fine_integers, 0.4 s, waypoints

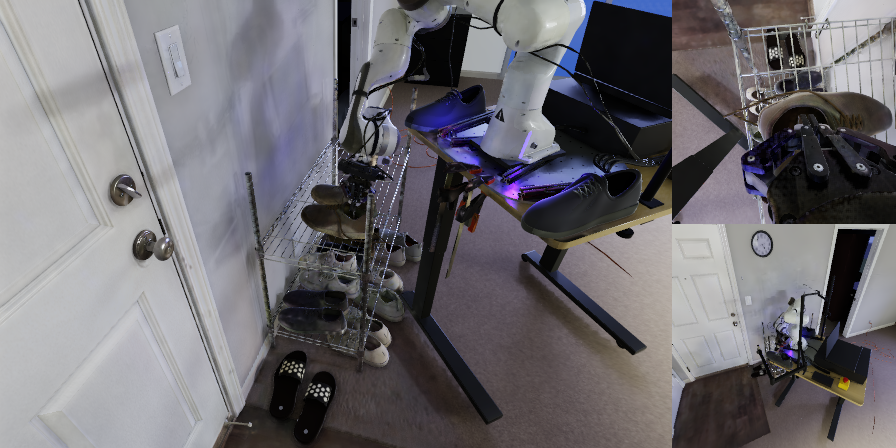R 369 -237 -225, 26 12 -96, 69 -71 9, 5. Camera 827 752 570, -29 -73 -62, -93 37 0
36923,-23731,-22532,-28579,-11836,-4476,537

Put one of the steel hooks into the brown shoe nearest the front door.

36853,-23789,-23857,-28534,-12084,-4346,26
